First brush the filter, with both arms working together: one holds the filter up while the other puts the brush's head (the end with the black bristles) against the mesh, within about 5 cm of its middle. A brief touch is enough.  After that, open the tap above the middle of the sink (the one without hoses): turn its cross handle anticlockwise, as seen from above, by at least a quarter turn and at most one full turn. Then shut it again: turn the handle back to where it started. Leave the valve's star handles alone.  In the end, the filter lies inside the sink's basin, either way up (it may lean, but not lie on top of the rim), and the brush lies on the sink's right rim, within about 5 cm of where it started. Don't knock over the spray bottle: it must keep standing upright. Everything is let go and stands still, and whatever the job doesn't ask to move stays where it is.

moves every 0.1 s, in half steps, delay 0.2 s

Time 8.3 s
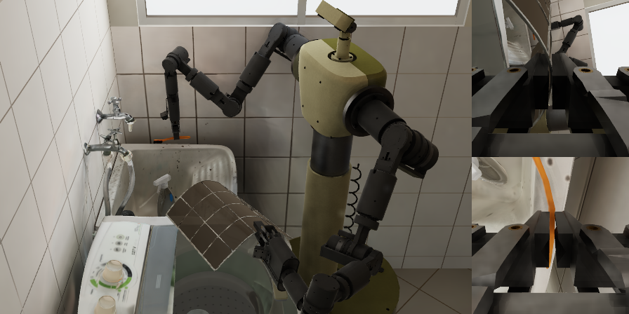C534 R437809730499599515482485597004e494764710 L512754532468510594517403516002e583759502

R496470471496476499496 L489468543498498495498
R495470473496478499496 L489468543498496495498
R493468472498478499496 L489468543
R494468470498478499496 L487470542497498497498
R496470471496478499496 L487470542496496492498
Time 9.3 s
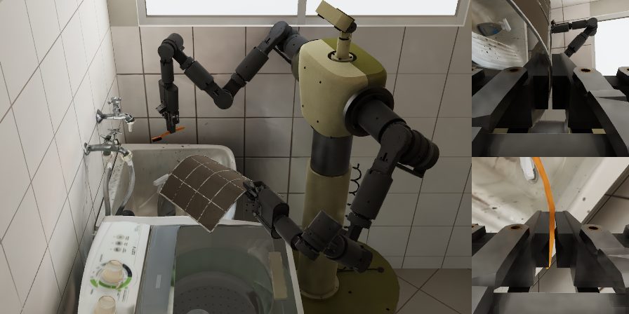C534 R434792714498600509441492581004e487753706 L505737555463519591505403522002e578765511

R496468471496476499496 L482470543496494492498
R496468471496478499496 L482470543495494492498
R496468471497478497496 L482470543495496492498
R496468471499478497496e494466481 L481470542496496492498
R495468473498478499496e497466478 L481472542495494492498
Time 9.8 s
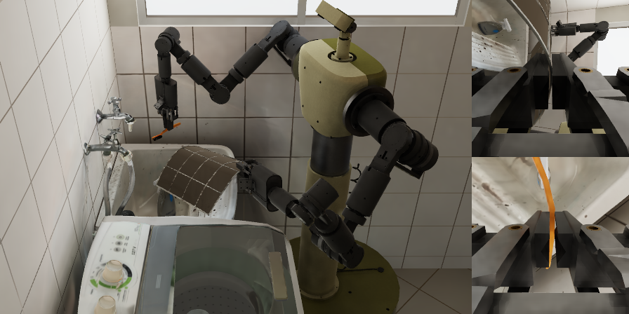C534 R433784706498600506425495566004e484746704 L501729566460525588495403526002e572762512

R494470470496478499496 L482470543495494492498
R494468470496478499496 L483470541495496492498
R496468471496476499496 L482470543495496492498
R496468471496476499496 L481468542496494492498
R497482484498488499496 L489482524
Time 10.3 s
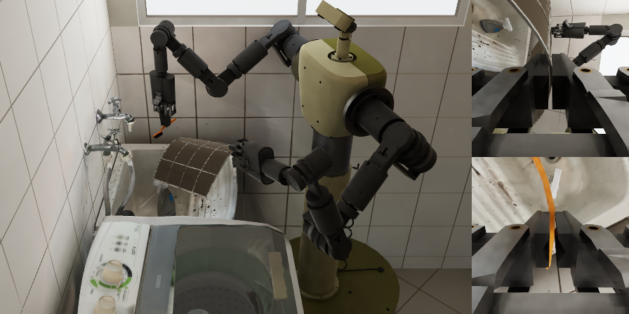C534 R432775699499600503413498548004e482738700 L496722577459533585485406529002e563755513

R499496496 L498496506
hold
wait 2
L496502505499500497498e497496501
L485510518499498491498e489494507
L470518536501496485498e482492515
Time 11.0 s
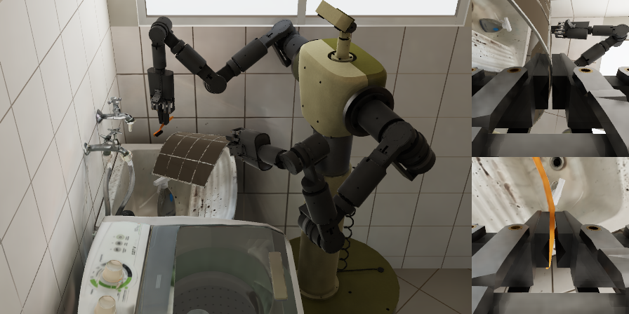C534 R431772696499600501409499541004e481734700 L494718582458535584483406531002e559751514

L456528556499494478498e473490522
L448538573497492473498e465484532
L444548588494490475498e460482539
L443558598490488475498e458478544
L445564605485488476498e454472549
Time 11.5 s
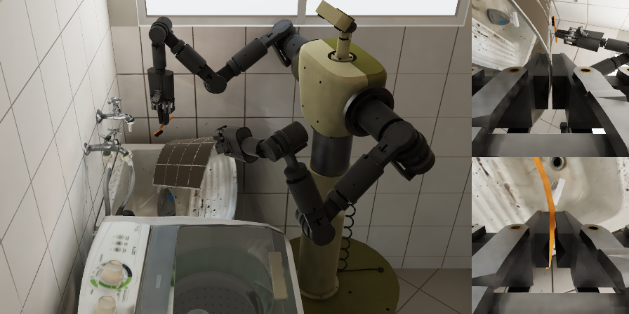C534 R431772696499600501409499541004e481734700 L483726596460544581463412530002e552748520

L451564612483486481498e455470554
L456564614481484487498e459470560
L462562610479486494498e463468561
L469554604480488501498e467468560
L476546596483488506498e472470558
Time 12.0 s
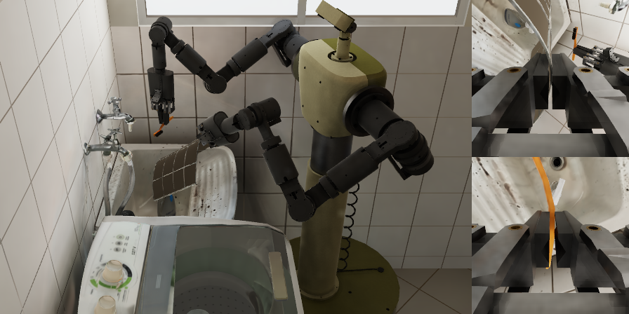C534 R431772696499600501409499541004e481734700 L470743625460562568443425534002e541740534

L481536589483492511498e478472556
L487528576484494513498e482474551
L492518563489496513498e487478542
L496510545492498510498e491484531
L499504527496500505498e495490519
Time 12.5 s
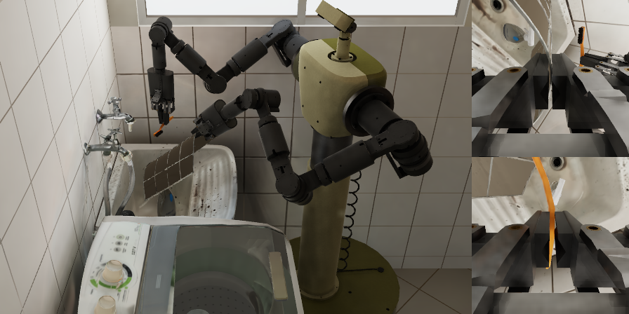C534 R431772696499600501409499541004e481734700 L464754649449567554445427540002e535733548

L498500510e498496506
hold
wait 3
R504500489500498500496
R508500477500496500496
R510500474500494500496
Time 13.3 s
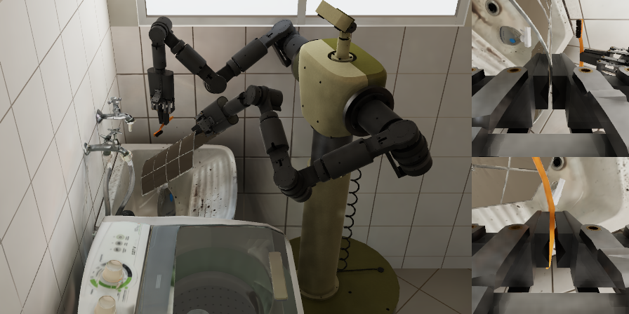C534 R431772696499600501409499541004e481734700 L464755654447567552447426542002e534731552

R508502477
R508502477498494499496
R511502476498494499496
R510502478500496500496
R508500479500496500496
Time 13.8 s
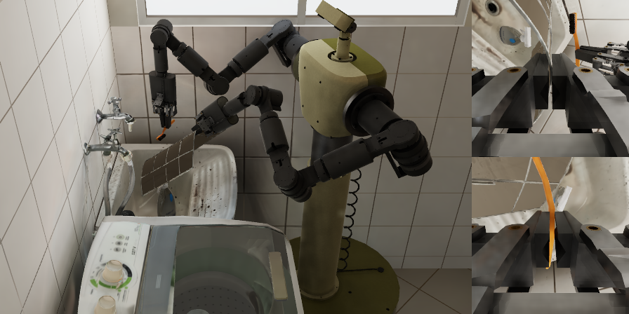C534 R434772689500600501407499536004e483734696 L464755654447567552447426542002e534731552

R505500485
R505502487500498500496
R507504488500496500496
R509504488
R506504489
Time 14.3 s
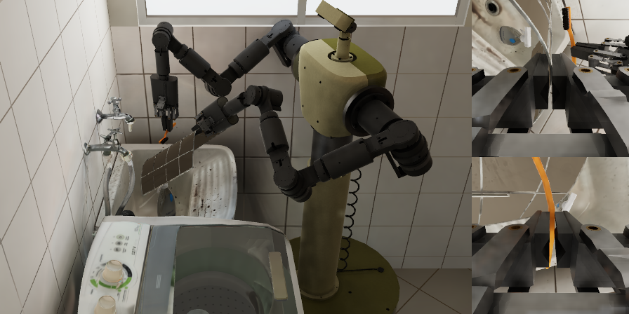C534 R436772685500600501406499534004e485734694 L464755654447567552447426542002e534731552

R506504489498498499496
R505504491
R505504493
R504504495e499510508
R505504498e498512510
